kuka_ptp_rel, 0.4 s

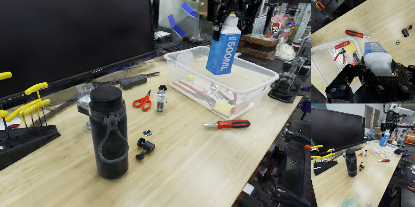R joints -10 -19 8 -142 3 125 30, 438 -15 308, 1 -1 -100, 60 80 -1, 59. Camera 293 561 454, 44 -71 -55, -84 -55 5

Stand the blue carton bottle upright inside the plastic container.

PTP_REL {A1 -3.59, A2 14.32, A3 -4.67, A4 14.02, A5 -1.09, A6 0.27, A7 -15.07}
GRIP(18.9)
